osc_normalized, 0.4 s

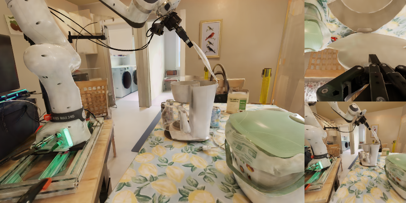R 564 113 488, 56 -23 -80, 40 91 2, 0. Camera 276 -625 426, 11 96 -27, 99 -13 -5

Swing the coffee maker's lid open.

[0.310, -0.129, 0.101, 0.004, -0.007, -0.002, 1.00]
